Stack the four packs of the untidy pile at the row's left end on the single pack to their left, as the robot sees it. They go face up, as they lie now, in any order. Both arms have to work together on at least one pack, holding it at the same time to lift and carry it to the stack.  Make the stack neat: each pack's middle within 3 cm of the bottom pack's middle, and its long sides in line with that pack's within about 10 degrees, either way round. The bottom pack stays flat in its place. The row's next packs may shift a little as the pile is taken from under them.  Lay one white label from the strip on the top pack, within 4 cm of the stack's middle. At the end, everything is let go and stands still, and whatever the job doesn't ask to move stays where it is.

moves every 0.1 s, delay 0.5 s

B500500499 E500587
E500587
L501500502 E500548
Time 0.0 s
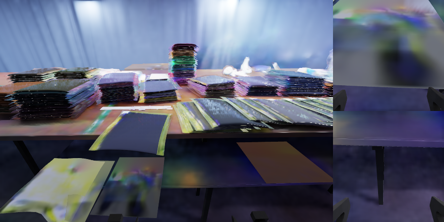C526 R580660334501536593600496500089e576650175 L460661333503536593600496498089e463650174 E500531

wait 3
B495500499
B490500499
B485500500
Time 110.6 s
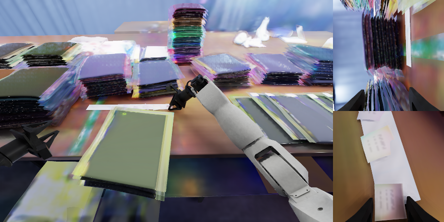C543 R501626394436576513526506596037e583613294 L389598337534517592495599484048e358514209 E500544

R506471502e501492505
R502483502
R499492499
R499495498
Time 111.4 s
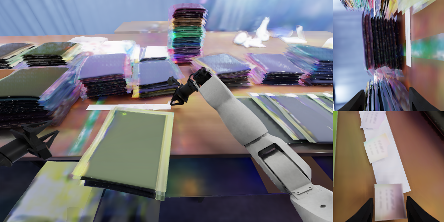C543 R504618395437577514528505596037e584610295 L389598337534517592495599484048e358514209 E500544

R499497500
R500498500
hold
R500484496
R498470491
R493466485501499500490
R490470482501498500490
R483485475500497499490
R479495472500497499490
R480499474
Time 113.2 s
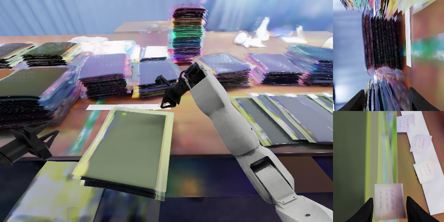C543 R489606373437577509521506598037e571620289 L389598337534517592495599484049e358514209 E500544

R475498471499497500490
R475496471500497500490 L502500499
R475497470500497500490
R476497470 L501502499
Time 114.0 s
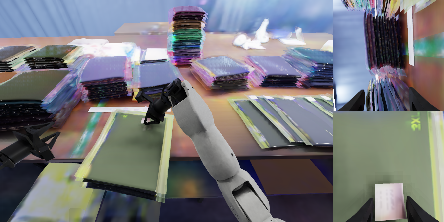C543 R473616354436577505513505599037e556636277 L390606340534517593495599484049e359522212 E500544

R493502489
R494503490
R494505490
R495504492
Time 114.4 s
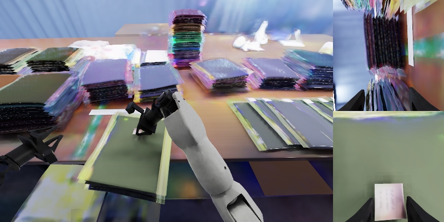C543 R467618344436577501509506599037e554637271 L391607338532517593495599484049e361522210 E500544

R496503493
R497504495
R497505496
R497506497
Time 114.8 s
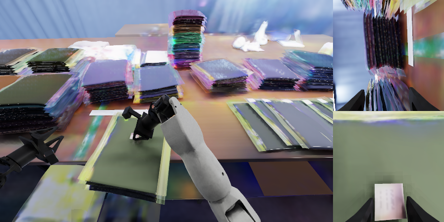C543 R465621339436577502510506599037e550639264 L391609338534517592495599484049e358524211 E500544

R498503499
hold
hold
hold
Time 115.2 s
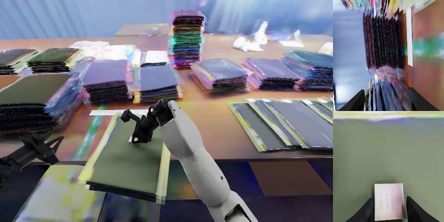C543 R464623337436577501510507599037e550640262 L391609338534517592494599484049e358524211 E500544

hold
hold
hold
R500499500500500500514
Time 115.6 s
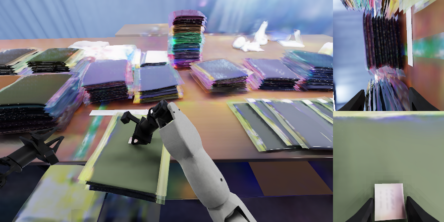C543 R464624337436577501510507599037e549641261 L391609338534517592494599484049e358524211 E500544

hold
R500497500500500500511
R500496500
R504487500
R509478501
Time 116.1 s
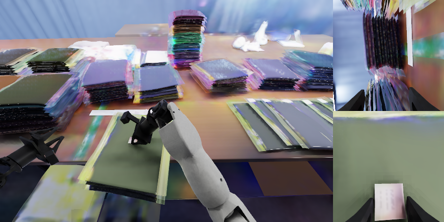C543 R463624337436577501510507599038e549641261 L391609338534517592494599484049e358524211 E500544

R520471504e519480508
R529470509e528475510 L500497500
R536475512e535476512 L500496500
R537479514 L499498500
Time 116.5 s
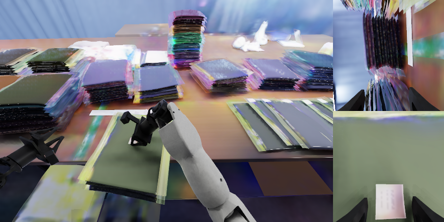C543 R463623337436577501510507599049e550639261 L391609338534517593494599484049e358524211 E500544

R533484513 L500502500
R521489508 L501504500
R517490507 L501503500
R516491505 L500502500
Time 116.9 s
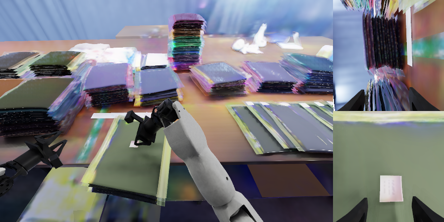C543 R467620336435576501508506599049e553639261 L387614336534517593495599484049e353529210 E500544

R516491505 L500502500
R516493506
R513493505
R510493504
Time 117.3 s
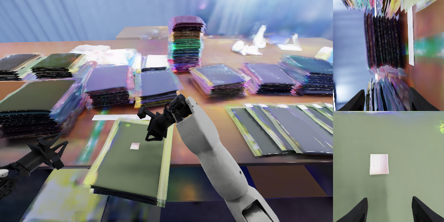C544 R480622339436576501509506599049e566640265 L391619336534517593495599484049e356533211 E500544

R509492503
R510493504 L500498500
R511494504
R509495504
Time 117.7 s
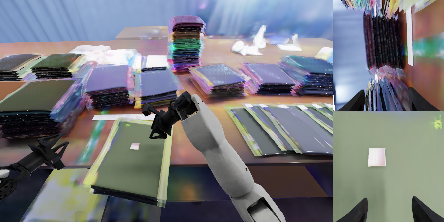C544 R484620341436577502509506599049e570639266 L391620336534517592494599484049e356534211 E500544

R506496502
R504497501
R503497501
R503497501
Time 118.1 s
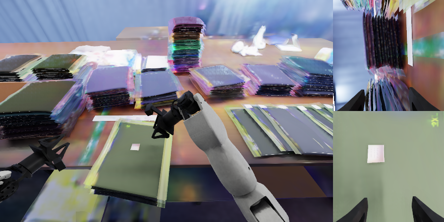C544 R486620341436577501509506599049e572639267 L391622336534517593495599484049e356536211 E500544

R503497501
R503497501
R501497501
R500498500
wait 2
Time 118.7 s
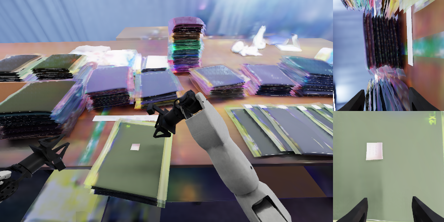C544 R488620342436577501509506599049e573639268 L391622336534517593494599484049e356536211 E500544

hold
hold
hold
hold
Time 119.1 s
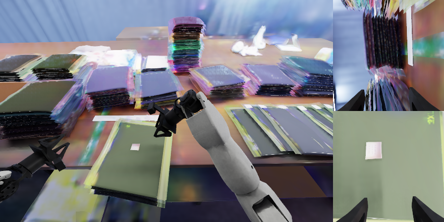C544 R488619342436577502510506599049e574639268 L391622336534517593495599484049e356536211 E500544

hold
hold
hold
hold
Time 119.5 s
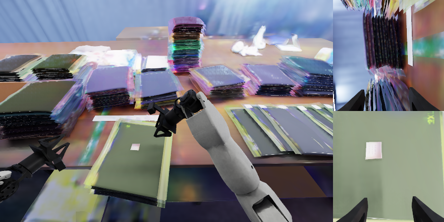C544 R488619342436577502510506599049e574639268 L391622336534517593495599484049e356536211 E500544

hold
hold
hold
hold
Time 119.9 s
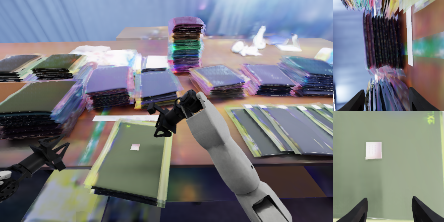C544 R488619342436577502510506599049e574639268 L391622336534517593495599484049e356536211 E500544

done
